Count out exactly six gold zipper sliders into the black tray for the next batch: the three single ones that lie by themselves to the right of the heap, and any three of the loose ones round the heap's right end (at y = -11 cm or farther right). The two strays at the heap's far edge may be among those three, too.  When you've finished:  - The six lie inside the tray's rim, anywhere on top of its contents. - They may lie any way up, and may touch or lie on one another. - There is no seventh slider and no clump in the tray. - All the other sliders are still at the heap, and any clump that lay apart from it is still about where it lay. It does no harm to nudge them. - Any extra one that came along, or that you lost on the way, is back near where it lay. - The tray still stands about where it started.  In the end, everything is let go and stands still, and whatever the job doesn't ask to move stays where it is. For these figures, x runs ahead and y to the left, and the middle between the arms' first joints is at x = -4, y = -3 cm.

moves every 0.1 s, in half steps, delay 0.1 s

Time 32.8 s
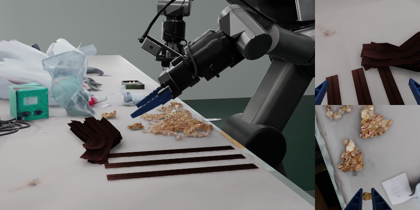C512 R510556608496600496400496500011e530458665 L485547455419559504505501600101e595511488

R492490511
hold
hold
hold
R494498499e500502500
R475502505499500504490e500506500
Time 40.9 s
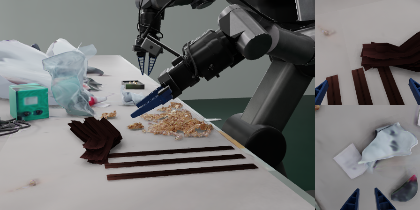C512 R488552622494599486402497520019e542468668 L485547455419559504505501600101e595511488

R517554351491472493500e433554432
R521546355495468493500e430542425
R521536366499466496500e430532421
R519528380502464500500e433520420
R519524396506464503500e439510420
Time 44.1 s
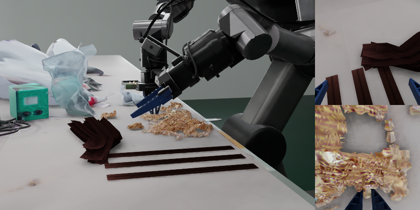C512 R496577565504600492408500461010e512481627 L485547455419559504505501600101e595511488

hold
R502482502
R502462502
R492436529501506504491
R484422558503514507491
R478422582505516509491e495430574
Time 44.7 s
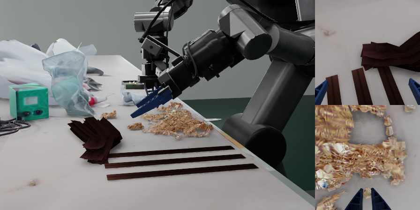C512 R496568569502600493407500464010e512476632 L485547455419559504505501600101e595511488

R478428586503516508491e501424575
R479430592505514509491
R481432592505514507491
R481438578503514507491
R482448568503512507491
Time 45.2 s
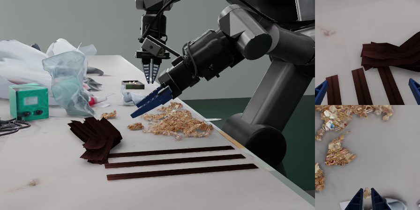C512 R492551591495600496403495477010e514460650 L485547455419559504505501600101e595511488

R491470537501506504491
R496490514e503480508
Re498490500
hold
hold
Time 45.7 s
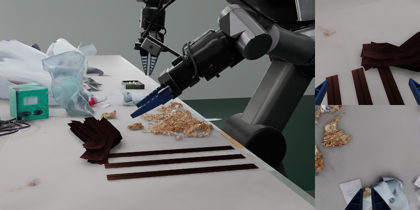C512 R490546597493600498402493481010e517454655 L485547455419559504505501600101e595511488

hold
R496500501500502500491e500500500
R479506505498506502491e504504503
R456514514495512503491e507512505
R437522527493516505491e513518508
R423528543493522507491e517522510
R412534566493526509491e520526513
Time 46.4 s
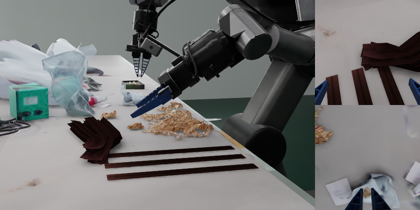C512 R480549601489599495401489490010e518456657 L485547455419559504505501600101e595511488

R406538592495530509491e524528514
R408542620498534512504e528530514
R416544648500536512500e530530516
R432546678504538513490e534528517
R455544702508540513491e538526518
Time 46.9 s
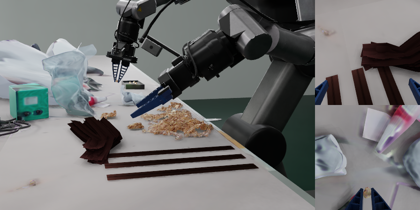C512 R457558630477597497404478516010e525463660 L485547455419559504505501600101e595511488

R483540716512538512504e540524518
R508534725515536510500e538522518
R531528721517534509490e536518515
R553520708520532505491e534516513
R565512681518526503504e531514512
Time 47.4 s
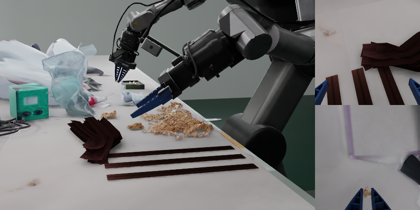C512 R455566684469594517416465540010e534468664 L485547455419559504505501600101e595511488

R563506649516522502500e527510510
R555504611512518502490e519506507
R535504564506510499491e510506503
R515502524502504498504e502504500
R502502502
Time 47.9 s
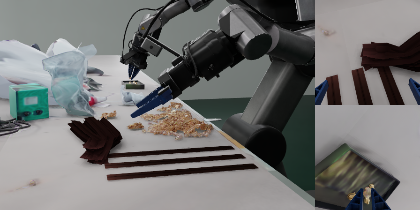C512 R467567712472591531422459548010e539469666 L485547455419559504505501600101e595511488

hold
R500500500500500500490
R500500500
R500510500500500500504
R500520500
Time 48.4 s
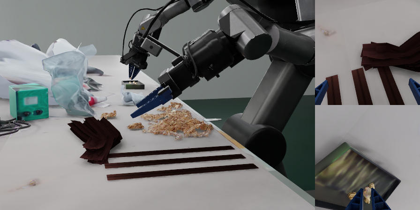C512 R467567713472591531423459548010e539470666 L485547455419559504505501600101e595511488

R498520498
R498514498500500500490
R500506500500500500514
R500502500500500500512
R500500500500500500509
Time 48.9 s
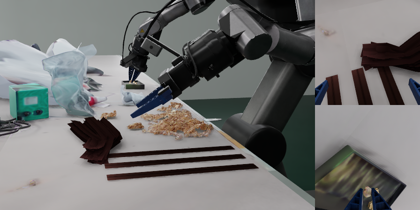C512 R467570713472591531423459549015e537472664 L485547455419559504505501600101e595511488

hold
hold
hold
R501482492
R502464486
R508446461500492498500
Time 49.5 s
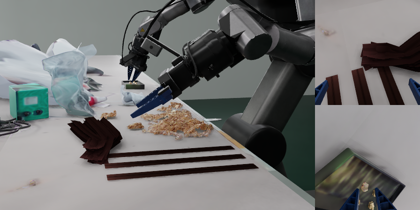C512 R467568711471591531423459549020e539470666 L485547455419559504505501600101e595511488

R513438435497488493500
R516436419497484492500
R515436421497486493500
R514436419497486493500
R514434419497486493500
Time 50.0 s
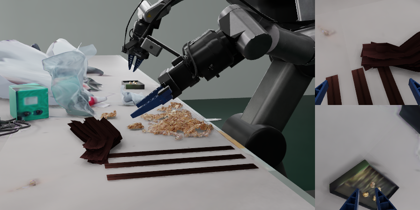C512 R470553693473593525417464543020e544454673 L485547455419559504505501600101e595511488

R512434419497486493500
R512436419497486493500
R510436419497486493500
R510434419497486493500
R510432417495488495500
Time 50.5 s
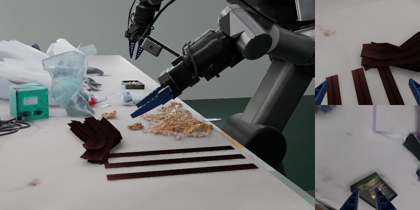C512 R473537672477595519411471535020e544438674 L485547455419559504505501600101e595511488

R506432416495488495500
R508434418497486495500
R504432414497486495500
R505440426497488495500
R500448431494490499500
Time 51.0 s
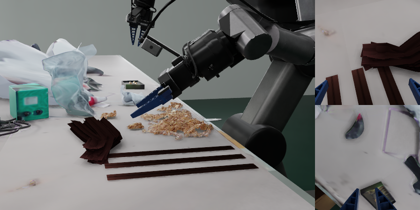C512 R476521652481597513406478526020e542430673 L485547455419559504505501600101e595511488

R499470464498494500500
R496488485
hold
hold
hold
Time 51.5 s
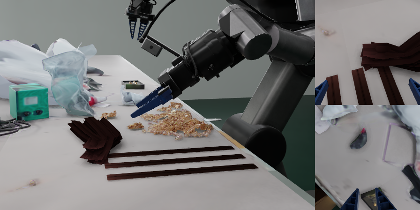C512 R476516645481598511405479523020e541433672 L485547455419559504505501600101e595511488

hold
R500508498498500500500e500502500
R500526488492504499500e496520501
R498550471486506496500e488548500
R495576449481506493500e478574497
R495596421477504491500e466592485
R500610389476500486500e454604469
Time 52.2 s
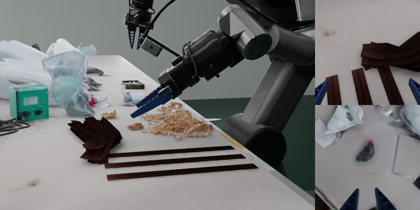C512 R476528638485599502405485529020e537442671 L485547455419559504505501600101e595511488

R506614359478494485500e440608451
R512610334482486485500e431602430
R520602317486476486500e426590411
R527588314492468489500e424574394
R532572323497464493500e430556385
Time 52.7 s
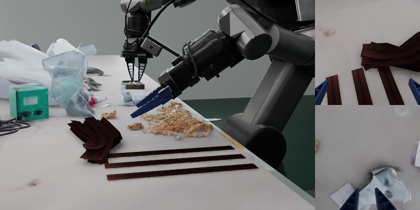C512 R480556601499599486402502519020e522466656 L485547455419559504505501600101e595511488

R533556341502462498500e438538382
R530542365508464503500e449524388
R523528394507468505500e462512402
R517518426507474507500e474504426
R506510458505484505500e486500456
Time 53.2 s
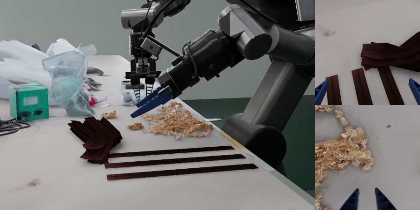C512 R487568567503599490401502490020e510475630 L485547455419559504505501600101e595511488

R503502482502494502500e495498481
hold
hold
hold
hold
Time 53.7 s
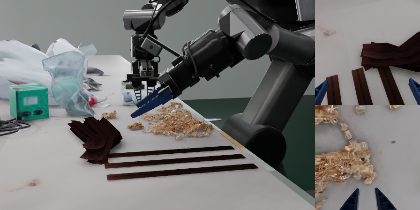C512 R488569564501600492401500485020e508475625 L485547455419559504505501600101e595511488

R497512504
R499522508
R503526510
R505526505
R504526501
R504524499
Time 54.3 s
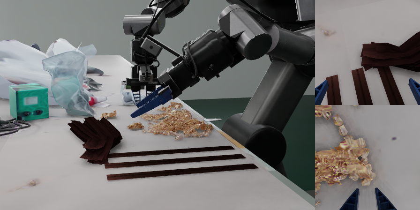C512 R487574565501600491401500485020e509477625 L485547455419559504505501600101e595511488

R505520497
R503514494
R505510493
R505506495
R505504495
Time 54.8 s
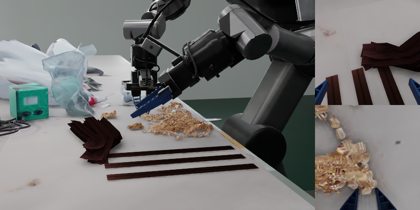C512 R487577564501600491401500485020e509478623 L485547455419559504505501600101e595511488

R502502498500500498486
R502502498500500498486
R500502500500500500493
R502498498
hold
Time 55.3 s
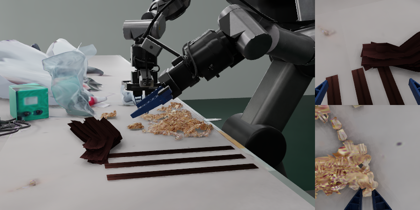C512 R487577564501600492401500485011e509478623 L485547455419559504505501600101e595511488

hold
R500480502
R500460502
R494438525500506502490
R492426553503510505490
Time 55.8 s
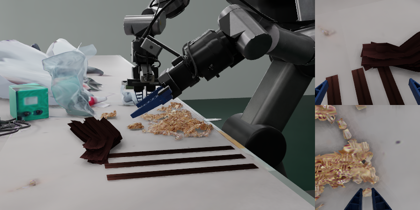C512 R488571565501600492401500485011e509476626 L485547455419559504505501600101e595511488

R489428577505512507490
R491432579503510507490
R492436586503512507490
R494436586505512507490e516432571
R495436588505512507490e521426566
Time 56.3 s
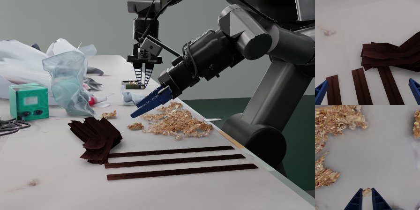C512 R486554584495600496400495496011e511463643 L485547455419559504505501600101e595511488

R491436588505512507490
R493444576503510505490
R493452562503508505490
R495472534
R499490510
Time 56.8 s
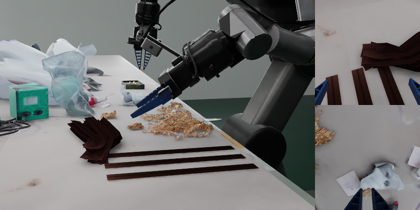C512 R484541602490600500401490504011e516449656 L485547455419559504505501600101e595511488

hold
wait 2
R496502499498502500490e504502503
R481510507496506501490e507510507
R461526521491512505490e514520512
R444538538491518507490e522530517
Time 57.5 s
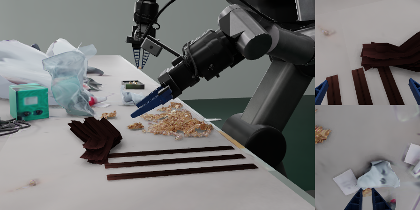C512 R481542603489599498401489507011e518450658 L485547455419559504505501600101e595511488

R434550567493522507490e529536520
R427560597493526509490e537540524
R432566634496532512490e545542527
R447570672504534513490e553540528
R469570704510534512490e557538528
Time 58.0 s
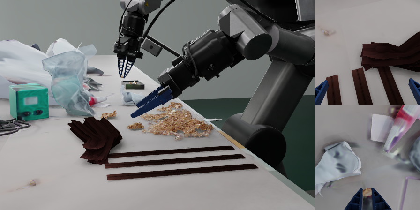C512 R463554626478597496406480527011e527458663 L485547455419559504505501600101e595511488

R496564728515534510490e561532527
R524554742521532509491e563524527
R550542742523528507491e561518525
R569526724524524503491e556512520
R575514695524522501491e546506517
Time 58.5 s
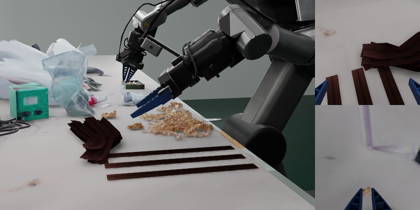C512 R464566683470594518418465545011e540464669 L485547455419559504505501600101e595511488

R566506645518516501491e535504511
R544502585510508499491e523502507
R521502535504504501491e510502503
R505504505
R502504500
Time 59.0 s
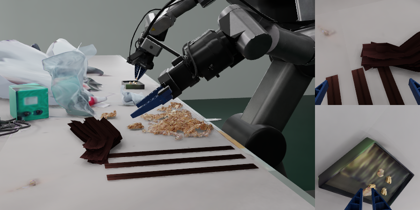C512 R475566709471591531423459548011e547465671 L485547455419559504505501600101e595511488

hold
hold
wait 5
R500508500
R500518500
R502518498
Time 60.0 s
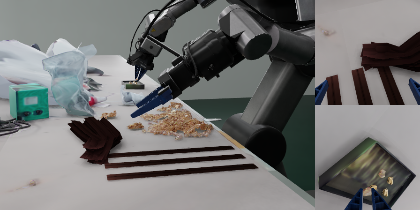C512 R475568709471591531423459548011e547466671 L485547455419559504505501600101e595511488

R500514498
R500506500500500500514
R500502500500500500511
R500498502500500500508
hold
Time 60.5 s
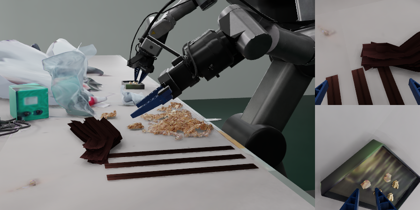C512 R475570708471591531422459548020e546468670 L485547455419559504505501600101e595511488

hold
hold
R499480494
R500462488
R502444456501488496500
R509436426499478492500
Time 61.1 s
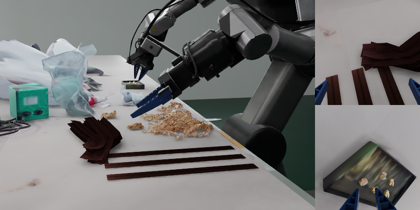C512 R475565705471591530422459548020e547463672 L485547455419559504505501600101e595511488

R509434412499472490500
R510434415499472490500
R509434412499472492500
R509434412499472492500
R509434410497472490500
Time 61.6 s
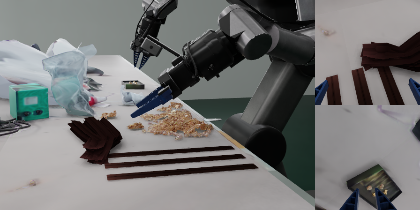C512 R477549684472593522411466529020e548443675 L485547455419559504505501600101e595511488

R509434412499472490500
R506432414499472492500
R507434412499472492500
R505432412499472492500
R505432410499472492500
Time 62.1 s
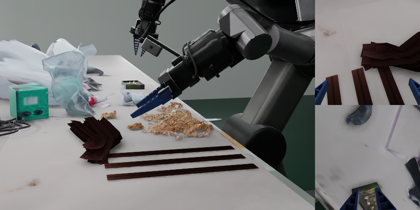C512 R479532661476596514404475507020e543425672 L485547455419559504505501600101e595511488

R501440421499476494500
R500448431499480496500
R497470461498488498500
R496488485
hold
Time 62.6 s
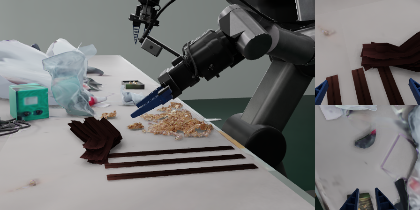C512 R480521646479597509403479492020e542419670 L485547455419559504505501600101e595511488

hold
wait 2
R500504500e502506502
R500510500496504499500e503518508
R498524498490506499500e506534513
R495536491486506498500e506550517
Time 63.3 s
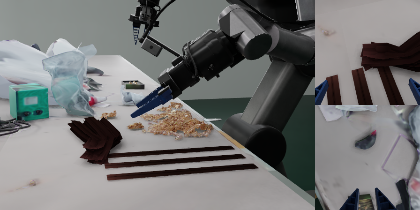C512 R480523646479598507402480493020e542422671 L485547455419559504505501600101e595511488

R494548475482506497500e500566516
R497564461479506495500e494580513
R499578439475500490500e483592504
R500586413473494488500e469600491
R503590383474488486500e455604475
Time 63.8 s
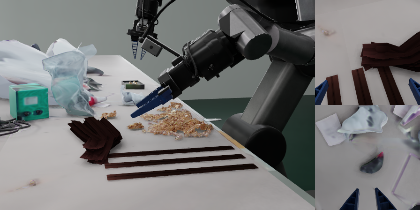C512 R479538637485598491401484499020e540440672 L485547455419559504505501600101e595511488

R506590357478478487500e441602457
R511582338482468487500e428592439
R515572328486460488500e418580422
R519562329492454489500e413564405
R523550338497450493500e414546393
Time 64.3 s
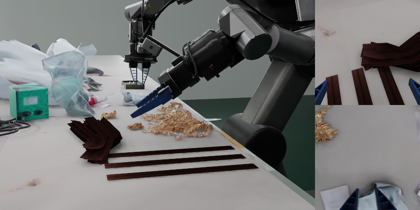C512 R483559600502596473403495476020e525462659 L485547455419559504505501600101e595511488

R523538354504446499500e420526385
R520528378510446503500e428510383
R510520400513446508500e440498386
R503514424515450510500e453490394
R494508441516458512500e463484404
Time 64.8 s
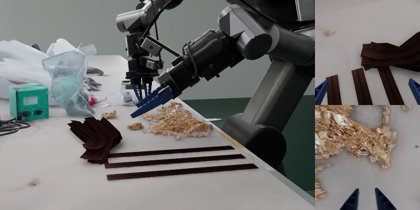C512 R488568569512598483424498435020e507468633 L485547455419559504505501600101e595511488

R490504458514466512500e473482421
R490500472511474510500e484484441
R492500487507486505500e491490466
R497500493504494503500e496496485
hold
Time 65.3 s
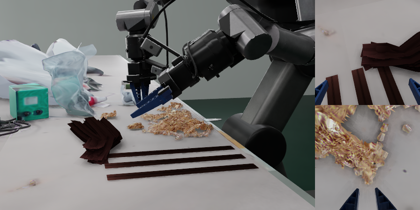C512 R486569561507600494440500420020e502465617 L485547455419559504505501600101e595511488

hold
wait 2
R498512500
R493522503
R493524505
R497524504
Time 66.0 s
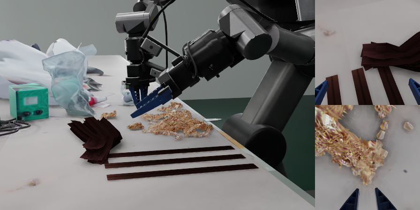C512 R484571562507600495441500419020e502466616 L485547455419559504505501600101e595511488

R502526500
R504524501
R504520499
R505514497
R507510497
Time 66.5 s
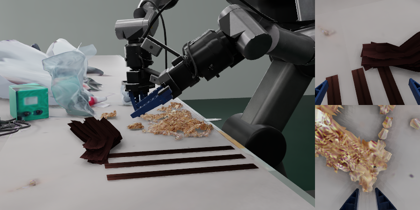C512 R485576561507600495441500419020e503469614 L485547455419559504505501600101e595511488

R507506497
R504504499
R502502498500500500486
R502502498500500500486
R504502501500500500493
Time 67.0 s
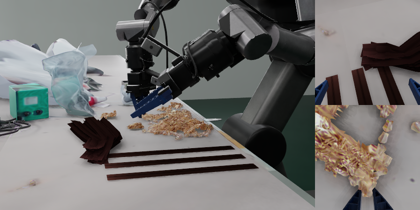C512 R485577561507600495441500419013e503470613 L485547455419559504505501600101e595511488

hold
hold
hold
R502482500
R502462500
R492436527499510504490
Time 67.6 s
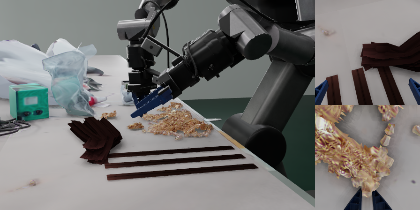C512 R486575561507600496441501419012e503468616 L485547455419559504505501600101e595511488

R486422553499520508490
R483424578503522508490
R486430581501522508490
R484432585501524510490
R484432585501524510490
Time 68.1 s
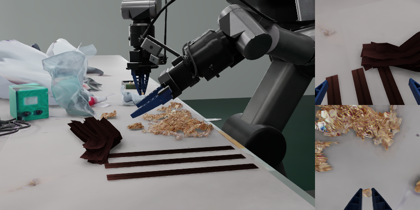C512 R485559577501600496427498431012e503455632 L485547455419559504505501600101e595511488

R484432583503522510490
R484432585503522510490
R486440573501520508490
R489448563501518506490
R493468531499510504490
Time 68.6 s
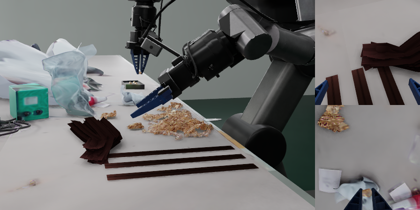C512 R482544598494600498416494447012e511443649 L485547455419559504505501600101e595511488

R495486509
R496496497
R496496497
R498496498
R498496498
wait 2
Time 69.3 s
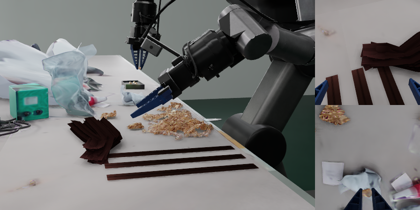C512 R481541600492600498414493449012e513441653 L485547455419559504505501600101e595511488

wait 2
R494504501500502500490e500504500
R479512507496510501490e503512505
R459524520491522505490e508524511
R440536538491532507490e516536516
R426548566491542509490e521546521
